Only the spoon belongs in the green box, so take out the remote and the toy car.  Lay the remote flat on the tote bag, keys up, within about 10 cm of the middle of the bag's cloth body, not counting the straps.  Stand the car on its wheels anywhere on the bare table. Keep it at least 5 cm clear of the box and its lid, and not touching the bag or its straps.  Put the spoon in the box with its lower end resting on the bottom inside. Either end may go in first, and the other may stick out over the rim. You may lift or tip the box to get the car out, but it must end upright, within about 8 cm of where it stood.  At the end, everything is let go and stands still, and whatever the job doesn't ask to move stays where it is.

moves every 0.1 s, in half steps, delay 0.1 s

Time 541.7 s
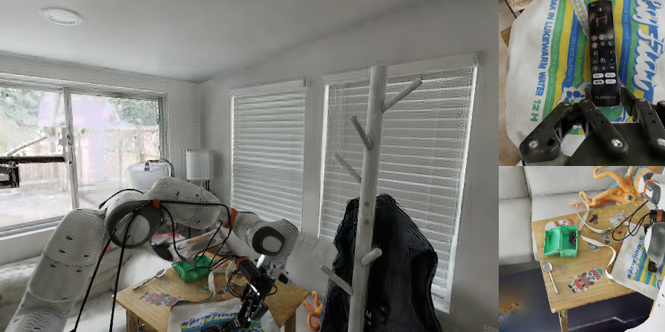C507 R498653447456588482461499592053e429552408

R498510506
R496506505
R498502503
hold
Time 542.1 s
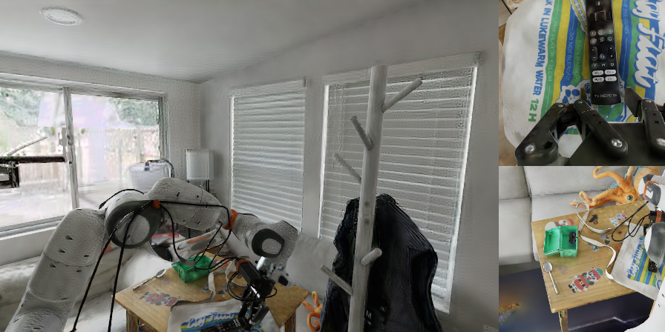C507 R498655447456588484464499593054e429552407

hold
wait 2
R502486501
R503474502
R496448515496504495500
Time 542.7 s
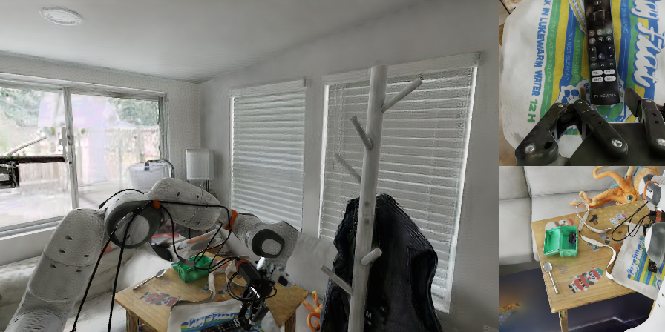C507 R498654447456589484464499593054e428552407

R488426526496510489500
R457408555491526475494
R427400578488538463494
R395408596484548452491
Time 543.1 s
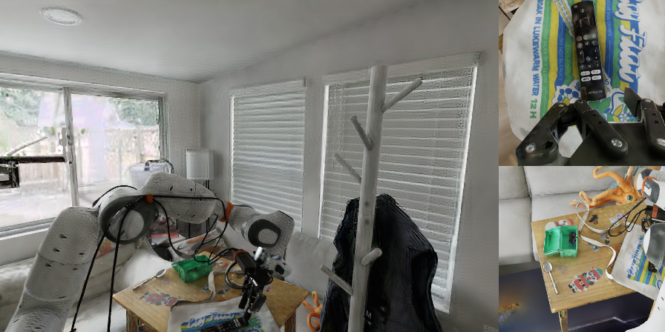C507 R497644454464592486475505597048e421547406

R373418601483552444500
R361438600481556440491
R364456594479556438495
R368470592478558437492
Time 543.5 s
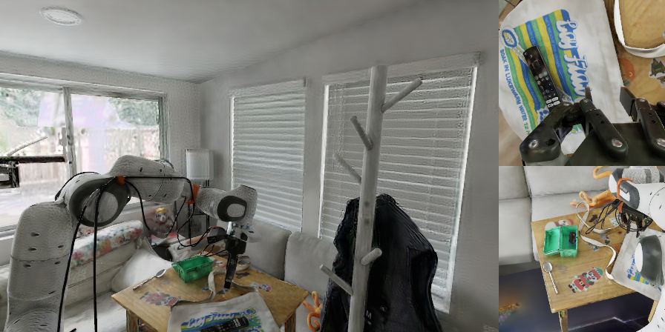C507 R478633474486598486507515599039e404539404

R375478593479560436495
R381484598479560436494
R387488602482558435500
R392500606482558438500
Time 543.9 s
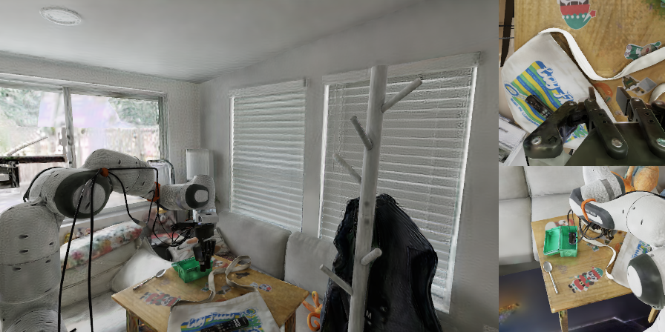C507 R457630491512596476542516589032e394537405

R395512609480558441500
R403524615480556444500
R411534624481556447500
R437534608483546459500
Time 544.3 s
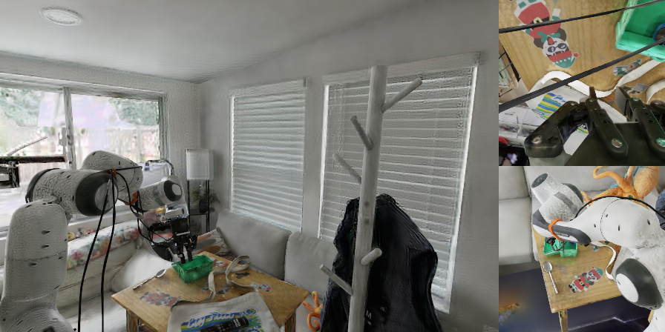C507 R438631505532587463569505572032e393541416

R456530592486536469500
R487518563489524481500
R507504541492514491500
R514492524494508495500
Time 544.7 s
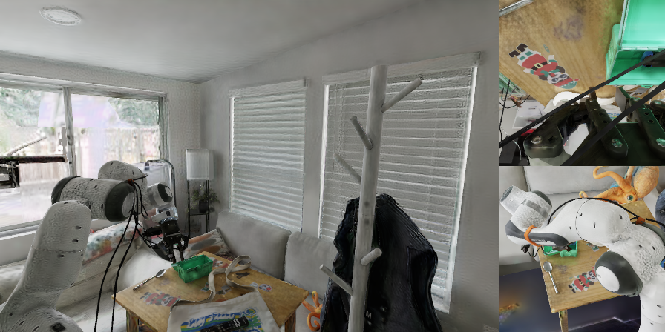C507 R430637514537581455579499562032e396548430

R516486515495504496500
R513486510
R509490507
R505496509
